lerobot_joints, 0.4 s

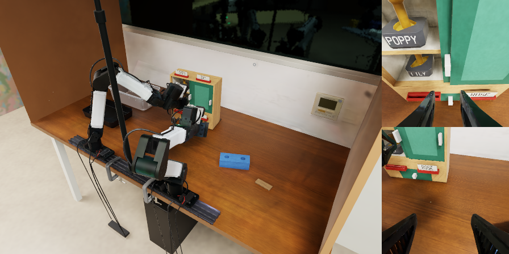R joints 14 43 21 -5 0 0, 285 -179 175, 86 21 -46, 24 -97 0, 70. L joints -42 105 65 9 -45 -22, 432 7 182, 92 10 -39, 10 -100 -2, 32. Camera -598 -742 901, 67 47 -57, 57 -82 -1
{"right_j1.pos": 13.8, "right_j2.pos": 43.2, "right_j3.pos": 20.6, "right_j4.pos": -5.3, "right_j5.pos": 0.3, "right_j6.pos": 0.4, "right_grip.pos": 75, "left_j1.pos": -42.5, "left_j2.pos": 105.2, "left_j3.pos": 64.6, "left_j4.pos": 9.1, "left_j5.pos": -45.0, "left_j6.pos": -21.8, "left_grip.pos": 34}

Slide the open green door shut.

{"right_j1.pos": 14.1, "right_j2.pos": 44.0, "right_j3.pos": 20.2, "right_j4.pos": -6.2, "right_j5.pos": -0.8, "right_j6.pos": -0.3, "right_grip.pos": 75, "left_j1.pos": -42.6, "left_j2.pos": 106.6, "left_j3.pos": 66.2, "left_j4.pos": 9.2, "left_j5.pos": -46.0, "left_j6.pos": -22.4, "left_grip.pos": 33}
